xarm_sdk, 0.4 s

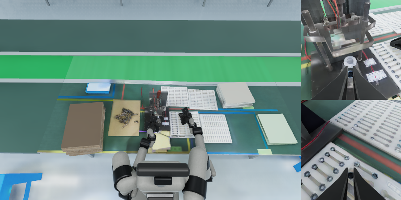R 526 -194 37, 70 50 -50, 58 -82 0, 8. L 437 6 123, 87 -32 -37, -34 -94 0, 8. Camera -93 40 1238, 53 1 -85, 1 -100 0
right.set_servo_cartesian([526.2, -194.3, 36.7, -179.7, -59.7, 35.1])
right.set_gripper_position(75)
left.set_servo_cartesian([437.1, 5.6, 122.9, 179.8, -68.2, -19.7])
left.set_gripper_position(72)

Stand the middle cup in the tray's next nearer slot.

right.set_servo_cartesian([527.5, -193.6, 39.3, -180.4, -60.3, 35.6])
right.set_gripper_position(37)
left.set_servo_cartesian([437.1, 5.7, 122.9, 179.8, -68.2, -19.8])
left.set_gripper_position(46)
